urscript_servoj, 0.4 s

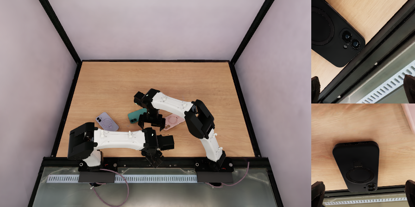R joints 54 122 99 -75 -15 60, 185 25 75, -29 4 -96, -13 -99 0, 93. L joints -81 93 65 -62 1 -33, 39 30 81, 0 1 -100, -75 -67 -1, 93. Camera -162 10 962, 49 -1 -87, 0 -100 1
servoj([0.9467, 2.1252, 1.7348, -1.3170, -0.2680, 1.0494]) # right
rq_move(2) # right
servoj([-1.4081, 1.6276, 1.1302, -1.0783, 0.0104, -0.5820]) # left
rq_move(1) # left

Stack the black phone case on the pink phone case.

servoj([0.9875, 2.1713, 1.7976, -1.3419, -0.2517, 1.0219]) # right
rq_move(1) # right
